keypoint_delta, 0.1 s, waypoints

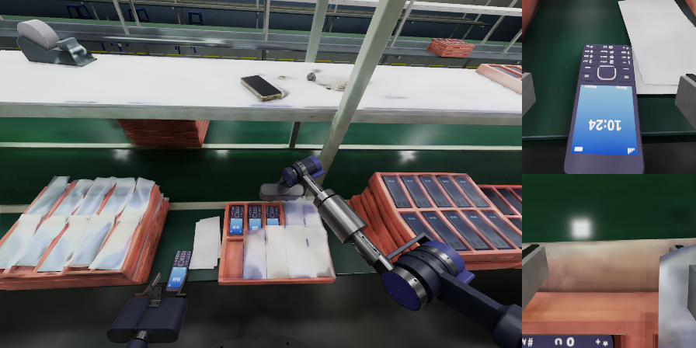R 107 714 497, -1 93 38, 100 0 2, 68. L -245 690 169, 0 50 87, 100 -1 0, 80. Camera 754, 4 74 67, 100 -5 0

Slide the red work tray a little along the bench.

R500500495505501500496501499 L500500500504501500495500500
